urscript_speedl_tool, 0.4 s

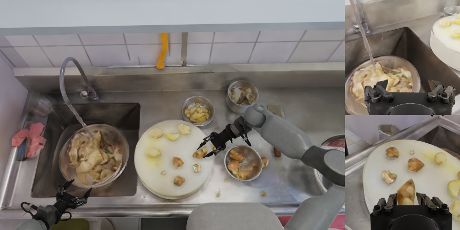R 118 1146 385, -68 67 -30, -58 -24 78, 44. L -403 1120 235, 30 60 74, 92 2 -39, 89. Camera 1255, -1 89 45, 100 1 0

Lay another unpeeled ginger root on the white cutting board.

speedl(in_tool([0.021, -0.066, -0.091, 0.17, -0.21, -0.23]), a=5) # right
rq_move(46) # right
speedl(in_tool([0.000, 0.000, 0.000, 0.00, 0.00, 0.00]), a=5) # left
rq_move(0) # left
